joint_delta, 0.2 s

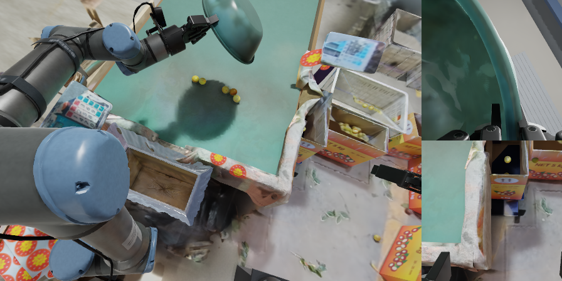R joints -73 -54 -111 -76 82 16, 377 -367 826, 49 1 -87, -3 -100 -2, 87. L joints -72 -106 -94 -131 -28 86, 726 156 810, 66 -71 23, -42 -11 90, 12. Camera 146 36 1240, 40 3 -91, 28 -95 9

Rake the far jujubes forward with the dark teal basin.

L498492510517517510488
